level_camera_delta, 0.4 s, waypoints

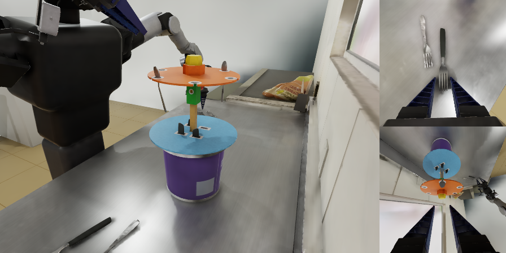R -100 9 465, 60 71 37, -55 3 84, 40. L 50 408 1149, 14 82 -56, -97 0 -24, 40. Camera 424, 0 41 91, 100 0 0

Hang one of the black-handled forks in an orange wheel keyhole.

R500500499500500500501 L499504501501500500460
